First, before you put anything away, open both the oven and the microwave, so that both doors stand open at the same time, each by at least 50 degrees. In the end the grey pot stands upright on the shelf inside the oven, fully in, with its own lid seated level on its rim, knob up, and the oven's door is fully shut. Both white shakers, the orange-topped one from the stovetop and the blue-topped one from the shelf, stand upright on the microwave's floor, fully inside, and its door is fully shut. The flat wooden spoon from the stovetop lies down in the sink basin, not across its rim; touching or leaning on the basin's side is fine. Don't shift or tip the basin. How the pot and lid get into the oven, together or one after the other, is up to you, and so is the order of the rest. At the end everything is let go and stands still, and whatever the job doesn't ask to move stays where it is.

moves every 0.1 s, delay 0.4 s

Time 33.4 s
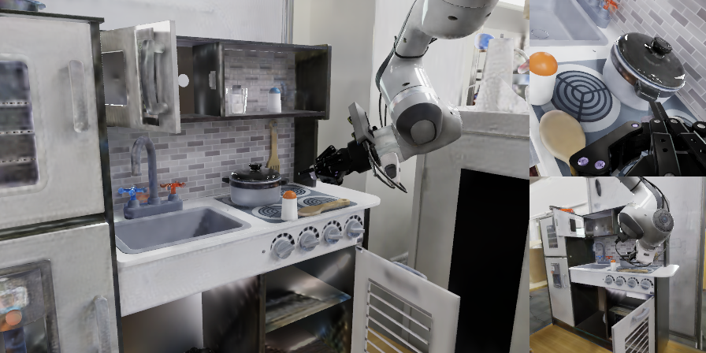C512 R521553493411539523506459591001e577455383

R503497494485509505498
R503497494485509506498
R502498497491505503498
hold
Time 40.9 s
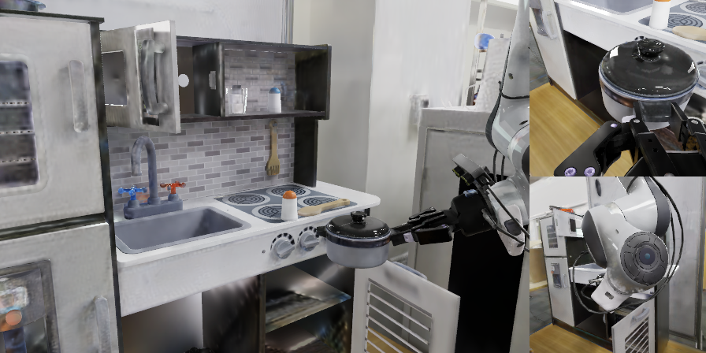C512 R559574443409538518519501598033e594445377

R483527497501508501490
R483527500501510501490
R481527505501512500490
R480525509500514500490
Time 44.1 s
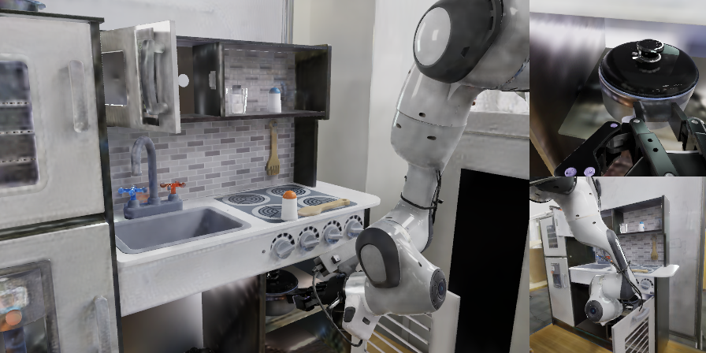C512 R516621478433538564569500572033e574488394

R498498500
R498498500
R499498501
R499498501
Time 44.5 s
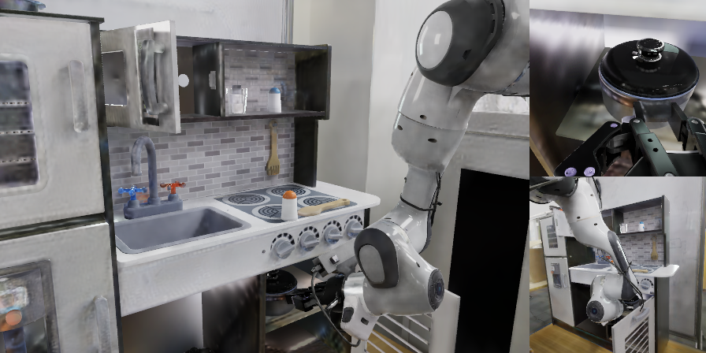C512 R515621478433538564569500572033e575489395

hold
hold
hold
R500499499500500500515
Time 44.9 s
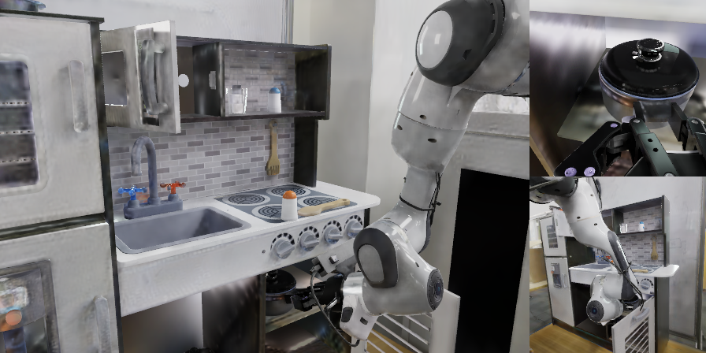C512 R515621478433538564569500573033e575489395

R501499499500500500515
R502499499500500500515
R502499498500500500509
R509496490
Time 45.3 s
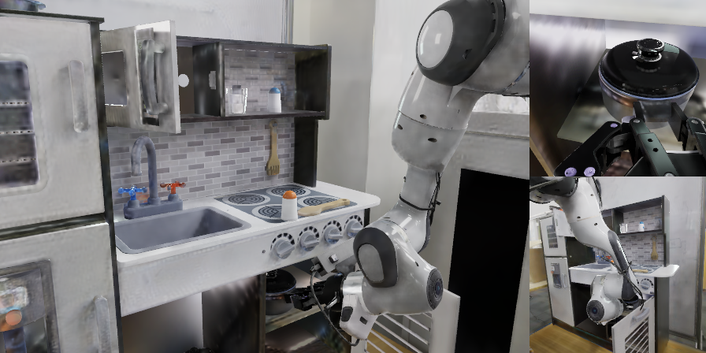C512 R515621479433538564569500573033e576489395

R516492484
R524485482501499498500
R526482484502497496500
R525479488503495493500e511470495
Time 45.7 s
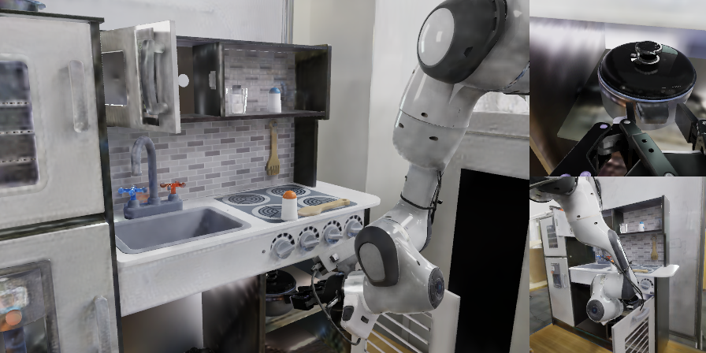C512 R516620478433538564569500573048e576487395

R524478491504493491500e509471493
R526478494505492490500
R525478495505492489500
R524479494505492489500
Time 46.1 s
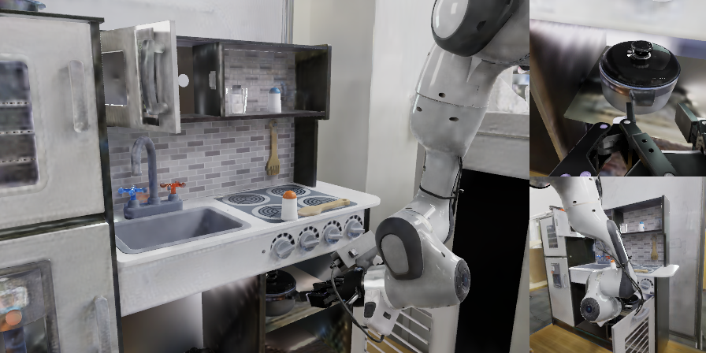C512 R525614472433540562566495575048e580478394

R524479494504492488500
R526479495505491489500
R526479496505491490500
R527481497505491491500
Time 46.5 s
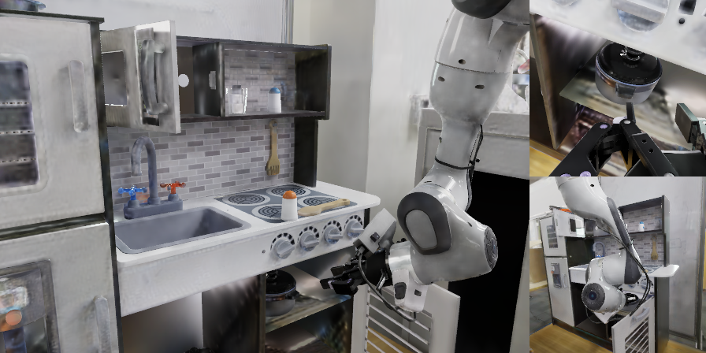C512 R535605470432545558555480581048e584466390

R529483498506491491500
R530485501506490492500
R531488501506489494500
R531490504506488495500
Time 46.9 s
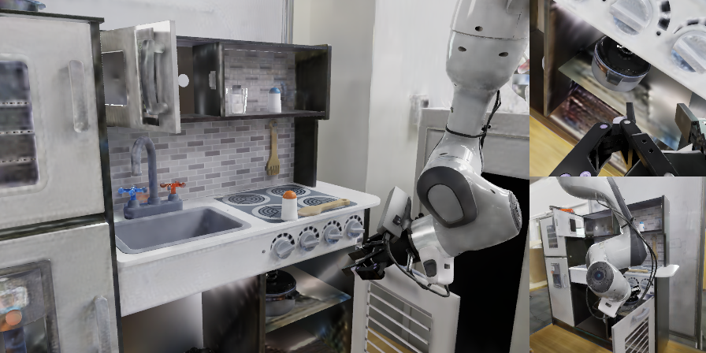C512 R546596468433552553540465585048e585456385

R532491505507488496500
R532493507506487497500
R532495507506487497500
R532498509507487497500
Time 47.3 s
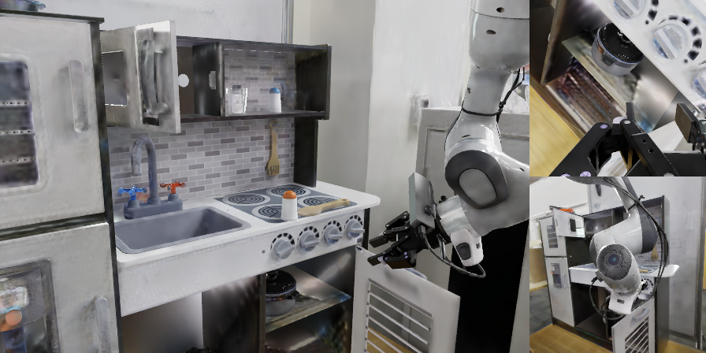C512 R559590468431555547522454586048e589452383

R531500508507487498500
R529508505508485499500
R527515504509484499500
R519525500509485500500
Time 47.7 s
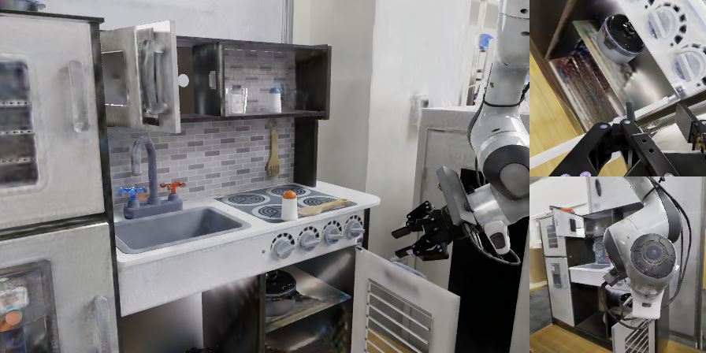C512 R572586471426554540503444583048e595453384

R512530498508486501500
R507533496508487502500
R507534496508487502500
R501528494507490502500
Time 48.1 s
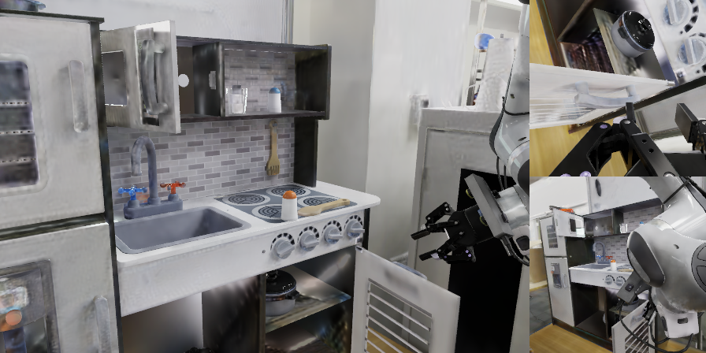C512 R584590472420552530485434573048e602461388

R496522493505493501500
R490511493502497500500
R488504493
R487500493500502500500
